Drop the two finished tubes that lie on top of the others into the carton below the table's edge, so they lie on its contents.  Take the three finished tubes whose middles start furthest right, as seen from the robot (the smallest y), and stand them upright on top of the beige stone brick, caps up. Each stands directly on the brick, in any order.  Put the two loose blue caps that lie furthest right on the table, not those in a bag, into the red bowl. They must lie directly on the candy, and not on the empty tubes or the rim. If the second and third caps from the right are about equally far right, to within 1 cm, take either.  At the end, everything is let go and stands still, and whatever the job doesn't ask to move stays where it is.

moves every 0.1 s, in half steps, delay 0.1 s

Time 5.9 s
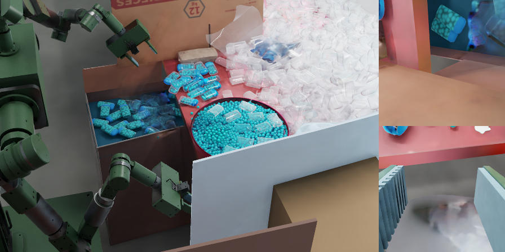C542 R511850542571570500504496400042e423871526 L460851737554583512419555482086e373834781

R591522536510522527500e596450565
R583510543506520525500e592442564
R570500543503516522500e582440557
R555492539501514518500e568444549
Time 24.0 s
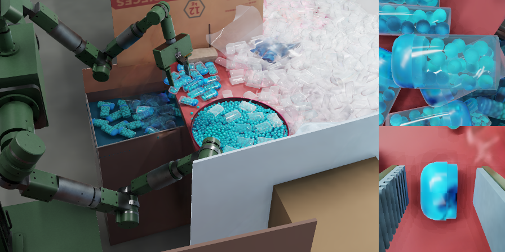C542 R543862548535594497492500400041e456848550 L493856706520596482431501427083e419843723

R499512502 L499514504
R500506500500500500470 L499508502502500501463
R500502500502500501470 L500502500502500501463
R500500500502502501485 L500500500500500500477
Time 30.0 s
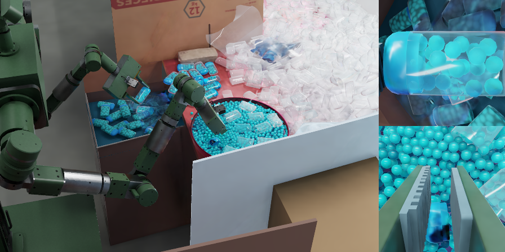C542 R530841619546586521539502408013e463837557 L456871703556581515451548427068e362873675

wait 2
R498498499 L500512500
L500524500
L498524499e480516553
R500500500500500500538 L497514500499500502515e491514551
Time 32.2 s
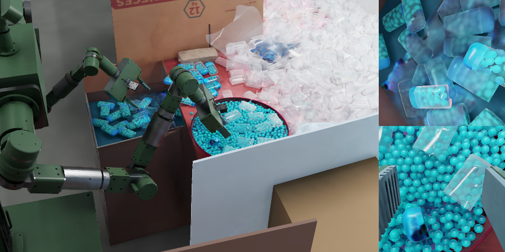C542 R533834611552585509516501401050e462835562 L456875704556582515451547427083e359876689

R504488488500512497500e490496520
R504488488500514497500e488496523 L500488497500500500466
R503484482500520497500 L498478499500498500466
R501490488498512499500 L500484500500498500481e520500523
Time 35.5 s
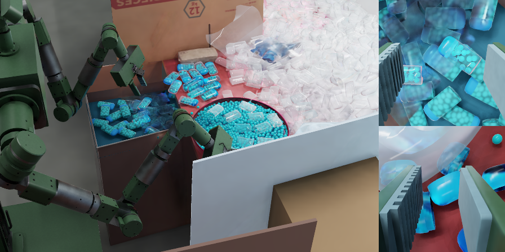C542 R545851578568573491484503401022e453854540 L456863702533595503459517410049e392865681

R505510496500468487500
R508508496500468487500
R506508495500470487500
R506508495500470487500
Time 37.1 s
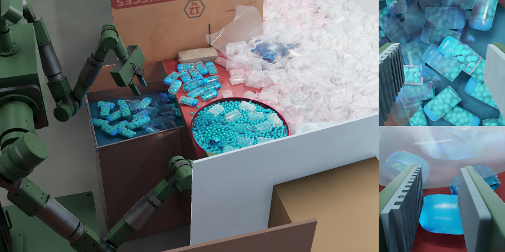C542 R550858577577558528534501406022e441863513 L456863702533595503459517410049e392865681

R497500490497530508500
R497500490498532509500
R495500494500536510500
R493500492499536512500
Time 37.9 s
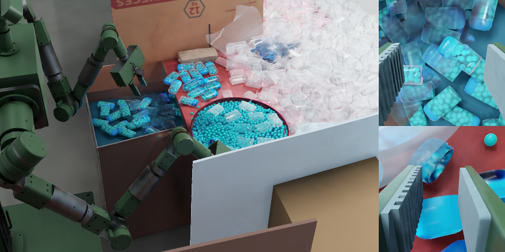C542 R548859572571569489484501401022e447859535 L456863702533595503459517410049e392865681

R497488498501518506500
R499480502
R489476504502502507523
R480476507504504515523
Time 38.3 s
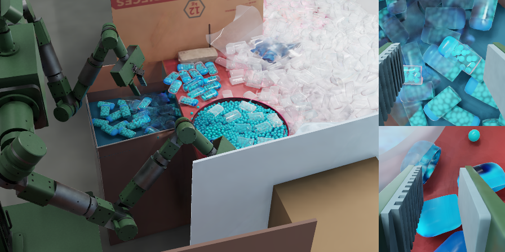C542 R547857571566573481473500404029e450856542 L456863702533595503459517410049e392865681

R489486504503504510509
R499496502
hold
hold
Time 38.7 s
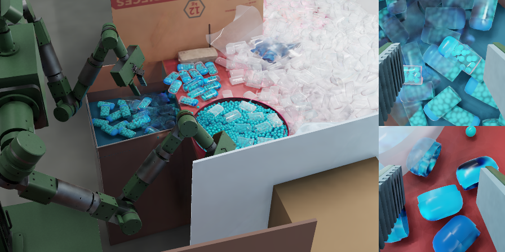C542 R545854572562576481471500404045e453853544 L456863702533595503459517410049e392865681

hold
R500506500500488500500
R499510502500476500500
R497514498500474500500
R497514498500474500500
R500516497500480500500
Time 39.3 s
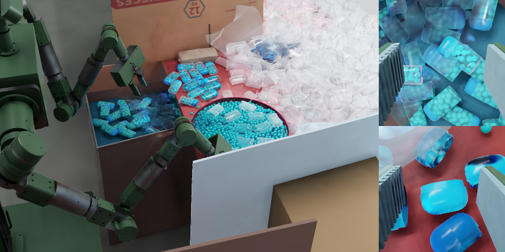C542 R544856573564577492487500401045e451856539 L456863702533595503459517410049e392865681

R500518497500488500500
R500518497
R500518497
R500518500
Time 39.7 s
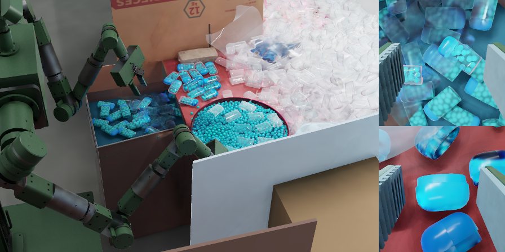C542 R544859572564576497495500400045e448858535 L456863702533595503459517410049e392865681

R500518500
R500510500500500500466
R500504500500500500466
R500500500500500500477
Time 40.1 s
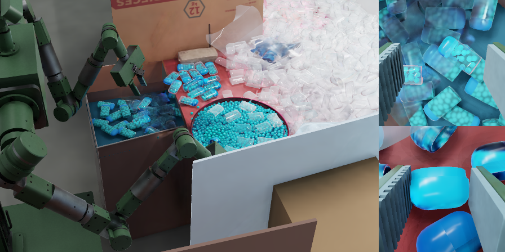C542 R544862572564576497495500400034e447859535 L456863702533595503459517410049e392865681

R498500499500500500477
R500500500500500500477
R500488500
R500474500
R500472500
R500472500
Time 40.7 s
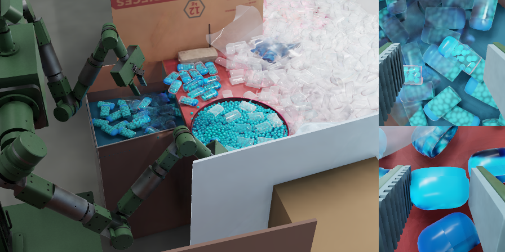C542 R544859572564576497495500400025e449858535 L456863702533595503459517410049e392865681

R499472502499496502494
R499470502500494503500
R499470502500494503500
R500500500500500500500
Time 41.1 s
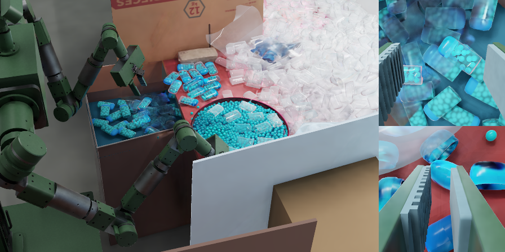C542 R544853573563577499498500400012e452856536 L456863702533595503459517410049e392865681

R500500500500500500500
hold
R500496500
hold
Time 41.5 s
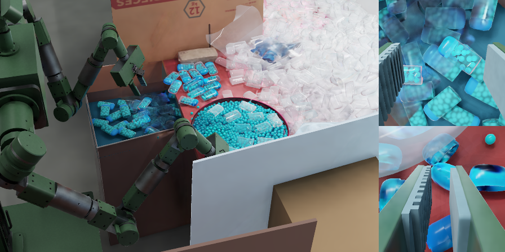C542 R544852573563578499499500400011e453855536 L456863702533595503459517410049e392865681

hold
R503500500499484502524
R503498500499466502524
R502498497502462501510
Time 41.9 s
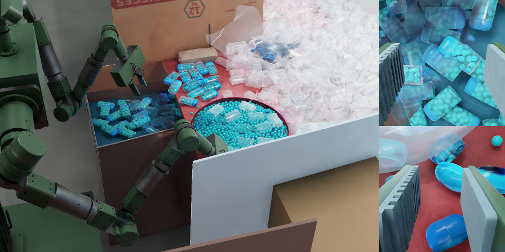C542 R544852573562578505508499400030e453855534 L456863702533595503459517410049e392865681

R505500494500464503500
R505500494499464502500
R504498495499464502500
R504498495499464502500
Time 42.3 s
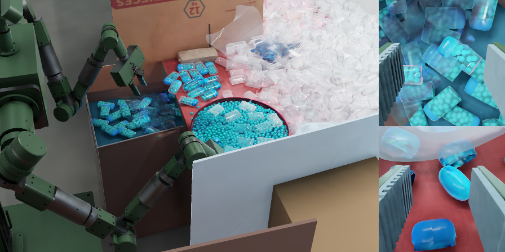C542 R544852573557579522536499407035e455854526 L456863702533595503459517410049e392865681

R506498495499464502500
R506498495500462503500
R504496495500464503500
R504498495500464503500
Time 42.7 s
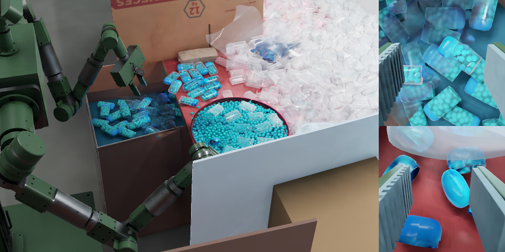C542 R545852572548580536561499421035e458852519 L456863702533595503459517410049e392865681

R504498495500462503500
R504498495499464502500
R504496495499464502500
R504502498500480500500
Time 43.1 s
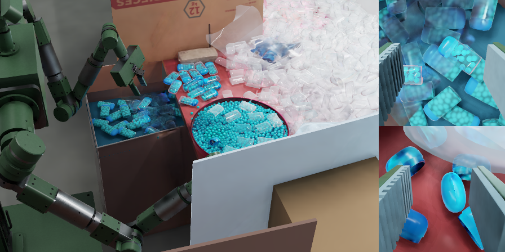C542 R546852571535581548581500442035e462848515 L456863702533595503459517410049e392865681

R504508498
R503510500
R503510500
R503510500
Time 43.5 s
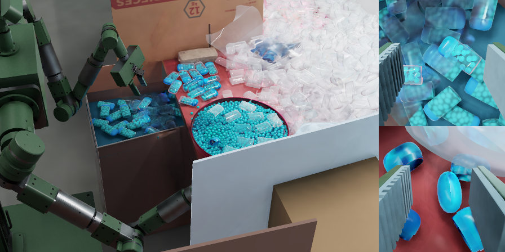C542 R547853571532581550584500446035e463847513 L456863702533595503459517410049e392865681

R502510501
R502506501
hold
hold
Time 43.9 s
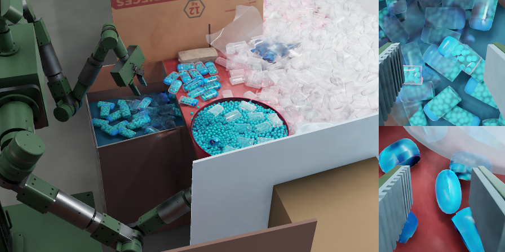C542 R547854571532581550584500446035e463847513 L456863702533595503459517410049e392865681

hold
R504510501494498505500
R509522502486498509500
R509524502487498508500
R508526503494498505500
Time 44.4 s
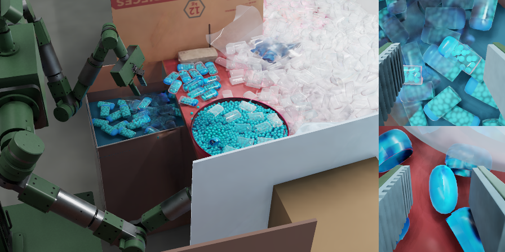C542 R548857571529585545584500447035e464845514 L456863702533595503459517410049e392865681

R504522501
R500514500
R500512500
R500514500
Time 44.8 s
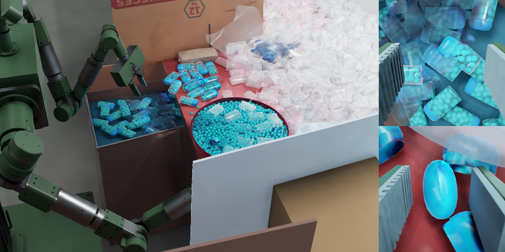C542 R549862571527586543585500447035e465844515 L456863702533595503459517410049e392865681

R500508500500500500475
R500504500500500500475
R500500500500500500489
R500500500500500500492
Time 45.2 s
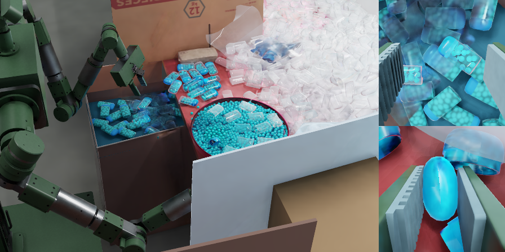C542 R549863571527586543585500447019e464845515 L456863702533595503459517410049e392865681

R500500500500500500492
R500500500500500500492
R500488500
R498476499
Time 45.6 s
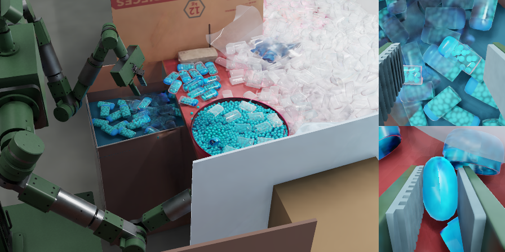C542 R549863571527586543585500447019e465845515 L456863702533595503459517410049e392865681

R496472499
R494472498
R494472498497500500490
R491474498
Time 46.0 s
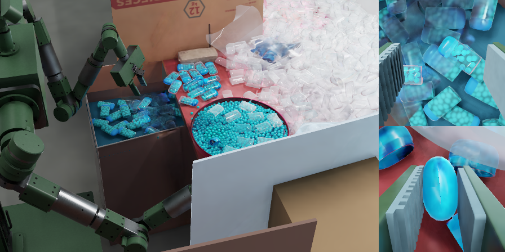C542 R548858571526587543585500447019e466843515 L456863702533595503459517410049e392865681

R490474500494500498490
R490474500491500498490
R490474500491502498490
R490472500490502497490e510490517
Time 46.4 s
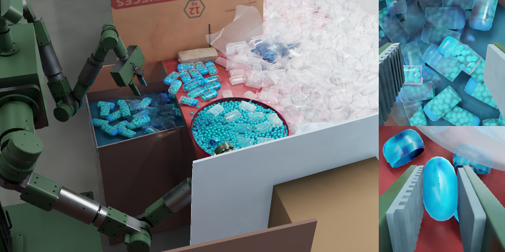C542 R546852571527588538585497447019e468841516 L456863702533595503459517410049e392865681

R489474502490500497490e510490520
R489474504491500498490
R492476501491500498490
R490474500490500497490
